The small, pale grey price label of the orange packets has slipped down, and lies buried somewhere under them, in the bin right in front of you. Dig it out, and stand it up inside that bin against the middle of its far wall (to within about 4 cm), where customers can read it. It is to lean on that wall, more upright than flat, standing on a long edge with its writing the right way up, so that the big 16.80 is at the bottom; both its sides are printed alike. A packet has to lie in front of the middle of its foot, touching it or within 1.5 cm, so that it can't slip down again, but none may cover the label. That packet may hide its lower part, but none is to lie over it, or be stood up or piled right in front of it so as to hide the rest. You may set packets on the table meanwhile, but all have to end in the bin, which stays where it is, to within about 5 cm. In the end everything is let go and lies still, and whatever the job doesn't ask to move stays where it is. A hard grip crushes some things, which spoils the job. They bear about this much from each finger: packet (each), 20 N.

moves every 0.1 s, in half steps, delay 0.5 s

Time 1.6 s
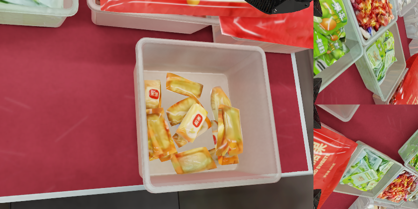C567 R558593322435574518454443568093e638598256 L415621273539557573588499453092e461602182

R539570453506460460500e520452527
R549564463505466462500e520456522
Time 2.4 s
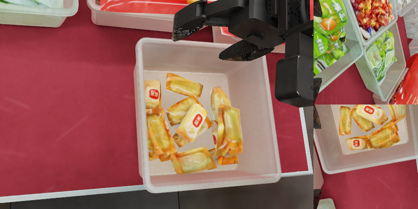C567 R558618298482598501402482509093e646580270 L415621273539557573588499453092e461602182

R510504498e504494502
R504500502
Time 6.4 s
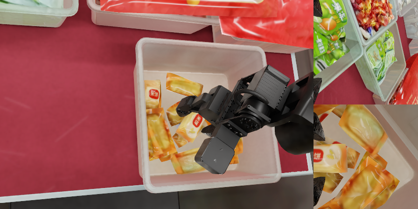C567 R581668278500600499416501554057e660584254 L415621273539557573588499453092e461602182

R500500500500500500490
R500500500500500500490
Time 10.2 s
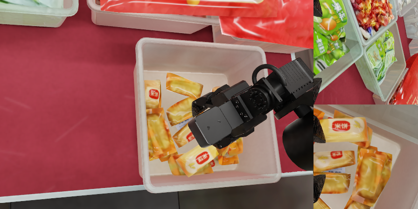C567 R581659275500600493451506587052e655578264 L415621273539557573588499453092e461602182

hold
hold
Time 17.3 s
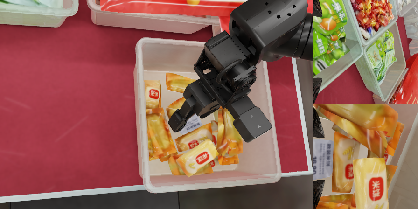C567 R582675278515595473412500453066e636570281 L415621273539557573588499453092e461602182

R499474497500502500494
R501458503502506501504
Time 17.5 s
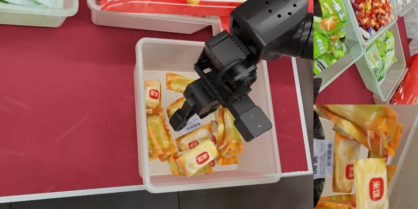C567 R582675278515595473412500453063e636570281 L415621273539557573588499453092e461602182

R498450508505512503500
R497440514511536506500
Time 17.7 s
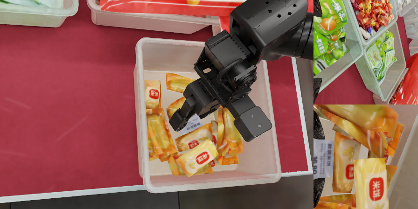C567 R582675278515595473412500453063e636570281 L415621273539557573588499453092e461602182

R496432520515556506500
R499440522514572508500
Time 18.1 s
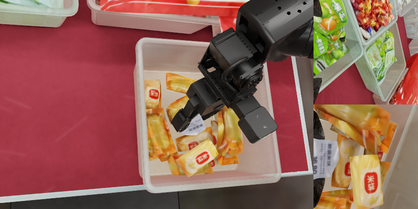C567 R582670277513595473410500456063e640568280 L415621273539557573588499453092e461602182

R498462517513584509500
R498462517511582508500
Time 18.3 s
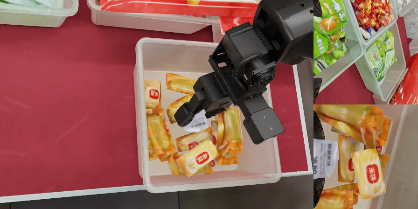C567 R581664278508597475404500471063e647565278 L415621273539557573588499453092e461602182

R497464519510582510500
R495466518501580514500
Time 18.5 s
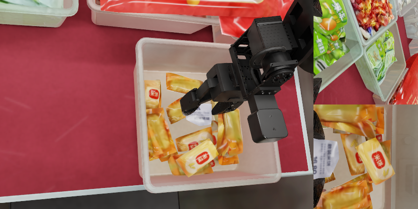C567 R581659282499598480400499499063e656563272 L415621273539557573588499453092e461602182

R496470516492578519500
R497472526492580519500
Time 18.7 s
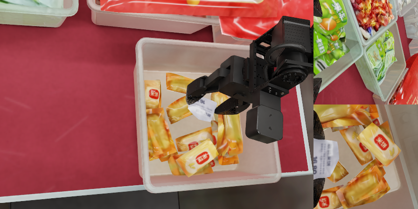C567 R581655285491599487405495530063e663562266 L415621273539557573588499453092e461602182

R497472526492580519500e502538476
R495472527491578520500e492554473
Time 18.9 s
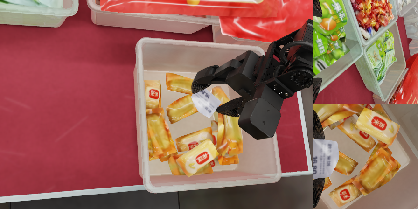C567 R581652287485599495419490557063e667562261 L415621273539557573588499453092e461602182

R491476529490580522500
R492480532491582520500
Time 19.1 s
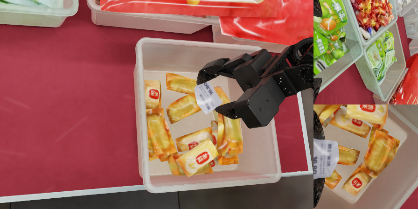C567 R580649289478598499440487579063e669563258 L415621273539557573588499453092e461602182

R495480531491582520500
R492488516495548513500
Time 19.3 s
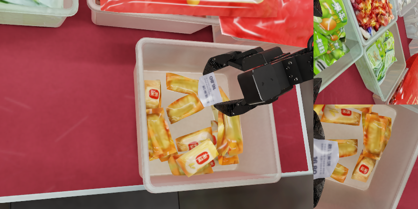C567 R581646292473596504467487593063e670565256 L415621273539557573588499453092e461602182

R505486530494564506500e475506530
R504480539492588502500e480494533
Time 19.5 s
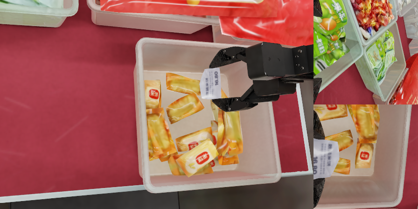C567 R581644295469594510496489599063e668572253 L415621273539557573588499453092e461602182

R504478543487612502500e488488530
R509476550484634500500e494486524
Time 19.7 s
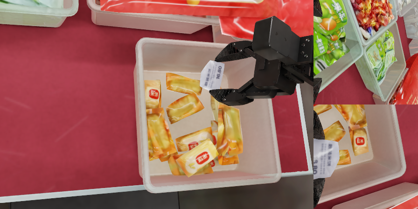C567 R580643298466593516522492597063e665580251 L415621273539557573588499453092e461602182

R529482552478648495500e491492520
R551496548469656490500e486500518
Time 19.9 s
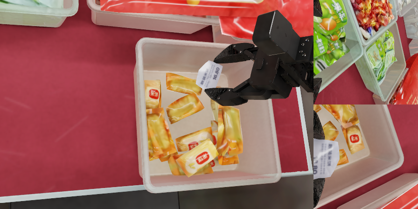C567 R579644298466592519534494594063e663582251 L415621273539557573588499453092e461602182

R567512531465642486500
R567522511466616484500
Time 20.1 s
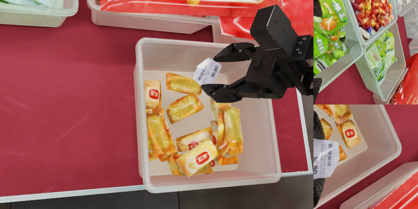C567 R577644300466591523546494589063e662582252 L415621273539557573588499453092e461602182

R540522494476570489500e492492519
R506512494490526497500e507472522
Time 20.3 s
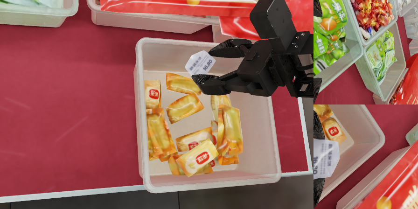C567 R572641304466589531563498578063e661582254 L415621273539557573588499453092e461602182

R504498505
R501496503
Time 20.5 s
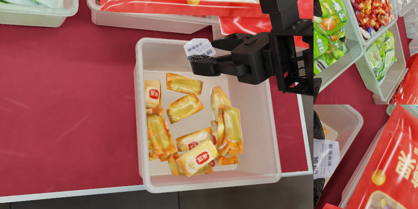C567 R573639310476590538587502549063e660583255 L415621273539557573588499453092e461602182

hold
R501496503
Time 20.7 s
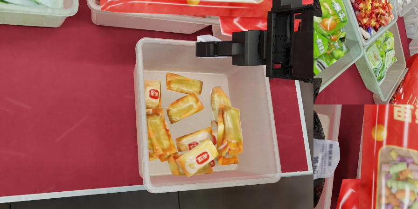C567 R579641311494594533599501513063e658584256 L415621273539557573588499453092e461602182

hold
hold
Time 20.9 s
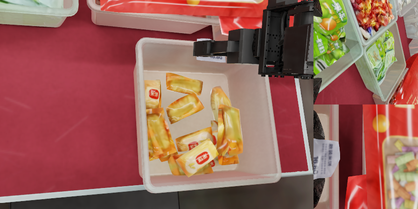C567 R580642311497595531600501506063e658582257 L415621273539557573588499453092e461602182

hold
hold
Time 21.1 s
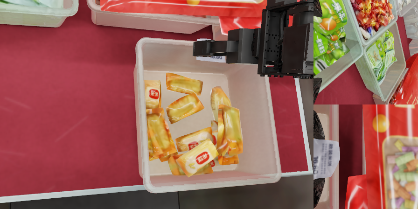C567 R580642311498595531600501506063e658582258 L415621273539557573588499453092e461602182

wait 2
R501510498
R501522498
R502532496
R503534495496500500500e507482508
R501532494e509476514
R504532493
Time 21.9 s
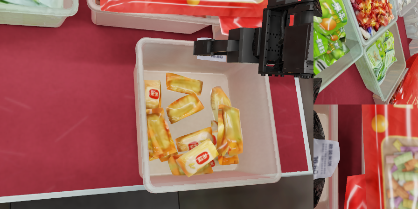C567 R580642311498595531600500506063e658582258 L415621273539557573588499453092e461602182

R504524493
R505514496
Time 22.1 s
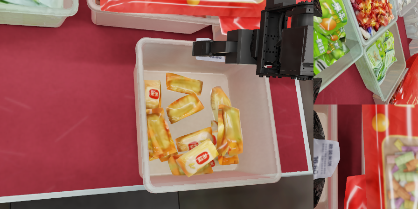C567 R580644311498595532600500506063e658582258 L415621273539557573588499453092e461602182

R504518493509502500500
R503526486518502500500
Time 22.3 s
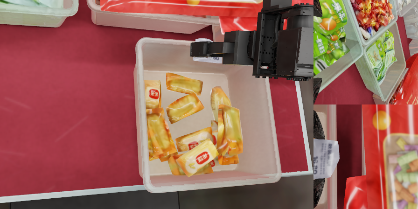C567 R580646311497595531600501506063e659581258 L415621273539557573588499453092e461602182

R502542476529500502500
R498550478539498503500e520522445
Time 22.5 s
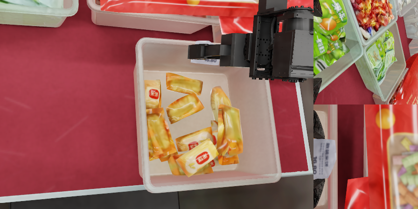C567 R580648311497595531600501507063e659579259 L415621273539557573588499453092e461602182

R498552478536498501500e513522450
R496548482529498502500
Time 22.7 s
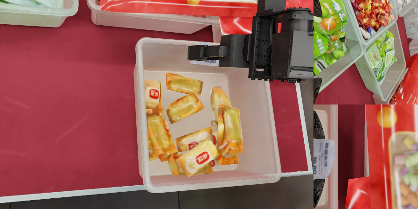C567 R580649311497595532600501506063e659580258 L415621273539557573588499453092e461602182

R497536489520498501500
R498528490511498501500
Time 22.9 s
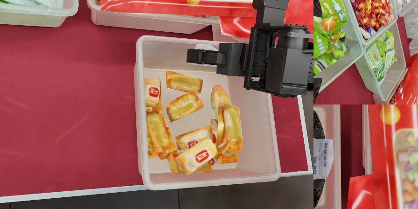C567 R580651312498591541600500505063e661581255 L415621273539557573588499453092e461602182

R497512496
R496506498
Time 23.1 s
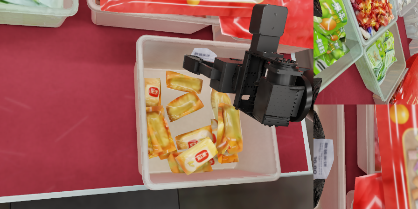C567 R581655311497584555600500505063e663584249 L415621273539557573588499453092e461602182

hold
hold
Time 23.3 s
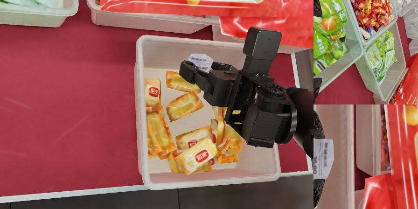C567 R581659311496578563600500506063e663586246 L415621273539557573588499453092e461602182

hold
hold
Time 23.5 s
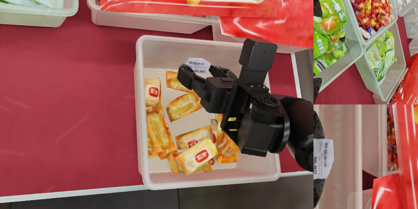C567 R581661310496576565600500506063e663587244 L415621273539557573588499453092e461602182

hold
hold
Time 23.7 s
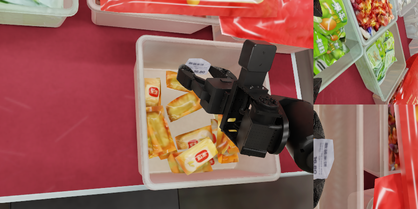C567 R581662310496575566600500506063e663587244 L415621273539557573588499453092e461602182

hold
hold
R503506506510500498500
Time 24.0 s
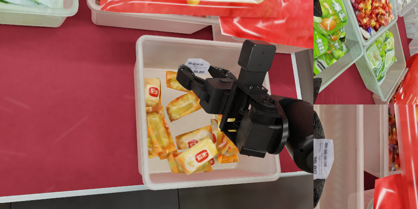C567 R580662310496575565600500506063e663587244 L415621273539557573588499453092e461602182

R506512514518500496500
R508524506518500496500
R505526507517500498500
R504532500508500498500
R504534497
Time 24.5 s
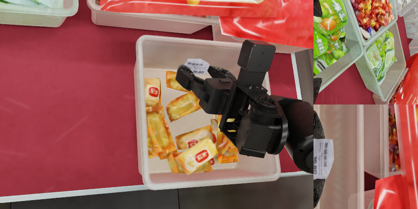C567 R580662311496574567600501506063e663588244 L415621273539557573588499453092e461602182

R502528496496500498500
R503524495494500499500
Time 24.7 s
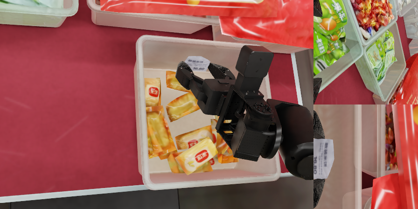C567 R581663312496569572600499506063e662589242 L415621273539557573588499453092e461602182

R500514496493498501500
R501506498494500499500
